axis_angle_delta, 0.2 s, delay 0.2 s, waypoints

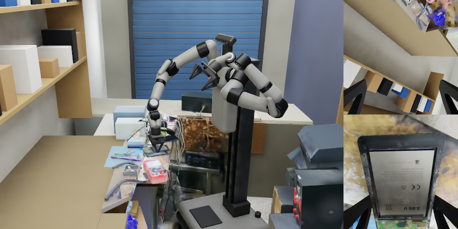R 409 -12 31, 0 0 -100, 3 100 0, 74. L 280 250 469, 78 -2 -63, -31 85 -42, 89. Camera 920 1636 866, -33 -88 -34, -94 35 0

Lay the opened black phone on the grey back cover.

right position: -0.2 0.5 -1.2; rotation: 0.23 0.48 0.85 1.0; gripper: 5.2
